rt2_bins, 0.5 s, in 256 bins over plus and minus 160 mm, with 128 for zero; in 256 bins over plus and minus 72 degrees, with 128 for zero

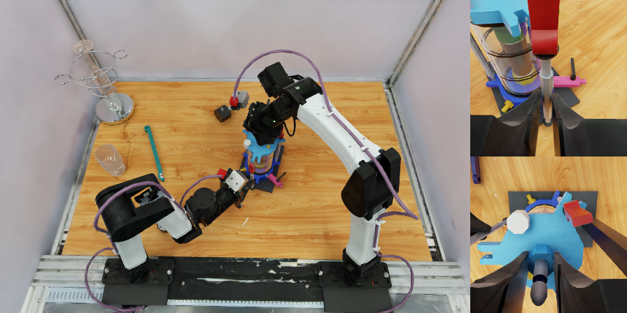R 346 -44 197, 15 49 -86, 96 -28 0, 26. L 250 -15 111, 70 -71 -3, -71 -70 -7, 10. Camera -163 7 962, 50 3 -86, 2 -100 -2

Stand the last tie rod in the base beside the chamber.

0 128 128 128 128 128 128 255 129 128 128 128 128 128 255
